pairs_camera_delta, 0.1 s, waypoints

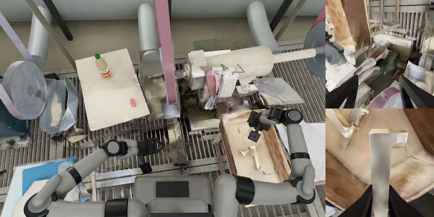R 458 90 1126, 0 38 93, -88 -44 18, 19. L -18 175 1012, 71 10 70, -69 28 66, 53. Camera 1263, -2 -37 -93

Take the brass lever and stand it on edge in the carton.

R: position x=+14 y=+14 z=+38 rotation rx=-0.4 ry=+0.8 rz=-0.3 grip=-19 | L: position x=+1 y=-2 z=-2 rotation rx=-0.1 ry=+0.3 rz=+0.0 grip=+1
